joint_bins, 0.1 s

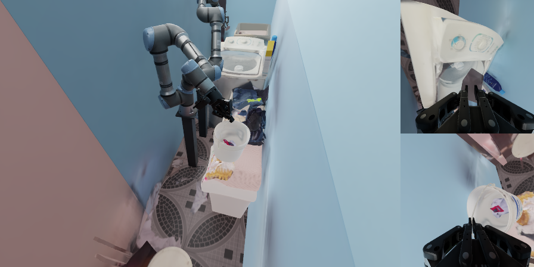R joints -134 -86 -110 -26 108 71, 397 -688 1164, 72 -28 -64, -62 17 -77, 5. L joints 13 -123 -50 -132 60 20, 132 845 1101, 60 -37 -71, 79 17 58, 19. Camera 440 -1329 1738, -20 66 -73, 97 26 -4

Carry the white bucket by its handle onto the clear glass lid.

128 128 128 128 128 128 1 128 128 128 128 128 128 1
